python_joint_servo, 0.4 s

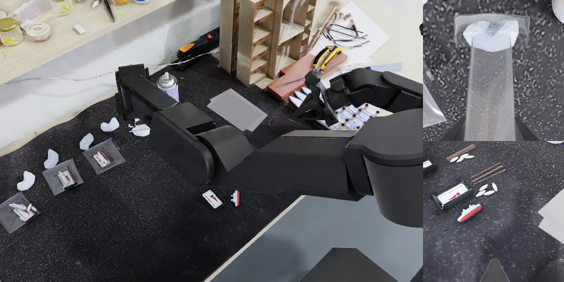R joints -2 24 26 -115 -28 15 51, 347 -60 129, 53 62 -58, 76 -66 0, 0. L joints 58 -10 -18 30 19 -31 -78, 630 216 94, 11 -7 -99, -52 -85 0, 31. Camera -66 626 920, 48 -45 -75, -69 -72 0
right.servo_j([-0.043, 0.411, 0.458, -2.015, -0.481, 0.264, 0.898])
right.gripper.move(0.000)
left.servo_j([1.007, -0.179, -0.319, 0.532, 0.326, -0.536, -1.369])
left.gripper.move(0.031)

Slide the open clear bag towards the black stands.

left.servo_j([0.922, -0.242, -0.244, 0.759, 0.432, -0.621, -1.402])
left.gripper.move(0.020)
